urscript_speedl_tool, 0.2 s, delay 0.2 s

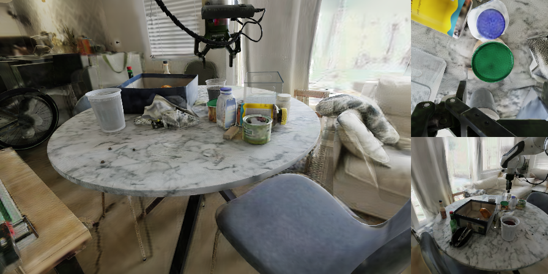R 37 97 721, 0 100 5, -99 1 -14, 89. Camera 289, -2 44 90, 100 5 0

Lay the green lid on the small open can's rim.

speedl(in_tool([0.002, 0.002, 0.001, -0.01, 0.01, 0.01]), a=5)
rq_move(0)
